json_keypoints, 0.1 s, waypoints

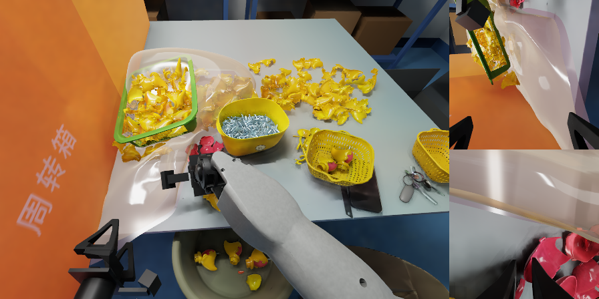R 634 90 16, 40 27 -88, 88 16 45, 14. L 456 240 80, 95 -2 -32, -32 -1 -95, 89. Camera 360 26 537, 58 -2 -82, -1 -100 1
{"right": {"points": [586.4, 57.6, 121.5, 619.1, 87.1, 8.6, 649.2, 92.4, 23.8]}, "left": {"points": [342.4, 241.5, 118.0, 438.8, 239.3, 28.2, 473.4, 239.9, 131.3]}}

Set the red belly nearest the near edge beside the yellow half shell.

{"right": {"points": [586.5, 59.0, 122.1, 625.5, 88.9, 12.2, 643.2, 91.9, 21.1]}, "left": {"points": [342.3, 241.5, 117.7, 438.7, 239.1, 27.6, 473.5, 239.9, 131.9]}}
